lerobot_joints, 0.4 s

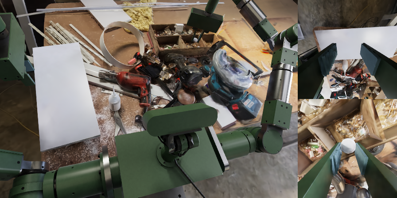R joints 24 64 -9 -53 106 104 54, 662 -372 111, 1 0 -100, -45 -89 0, 27. L joints -83 54 50 -97 33 -101 50, 388 355 267, 1 0 -100, 100 6 1, 47. Torso joints 444. Base. Head 0 48. Camera -2 148 735, 46 -24 -85, -24 -96 14
{"right_j1.pos": 24.1, "right_j2.pos": 64.0, "right_j3.pos": -8.8, "right_j4.pos": -52.9, "right_j5.pos": 105.9, "right_j6.pos": 104.2, "right_j7.pos": 53.9, "right_grip.pos": 31, "left_j1.pos": -83.3, "left_j2.pos": 53.7, "left_j3.pos": 49.6, "left_j4.pos": -96.8, "left_j5.pos": 32.7, "left_j6.pos": -100.6, "left_j7.pos": 50.1, "left_grip.pos": 54, "t1.pos": 443.7, "forward.pos": 0.0, "left.pos": 0.0, "turn_left.pos": 0.0, "pan.pos": 0.0, "tilt.pos": 47.8}

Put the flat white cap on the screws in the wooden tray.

{"right_j1.pos": 22.8, "right_j2.pos": 63.4, "right_j3.pos": -8.9, "right_j4.pos": -54.8, "right_j5.pos": 105.7, "right_j6.pos": 102.3, "right_j7.pos": 54.9, "right_grip.pos": 0, "left_j1.pos": -83.3, "left_j2.pos": 53.7, "left_j3.pos": 49.6, "left_j4.pos": -96.8, "left_j5.pos": 32.7, "left_j6.pos": -100.6, "left_j7.pos": 50.1, "left_grip.pos": 54, "t1.pos": 443.7, "forward.pos": 0.0, "left.pos": 0.0, "turn_left.pos": 0.0, "pan.pos": 0.0, "tilt.pos": 47.7}
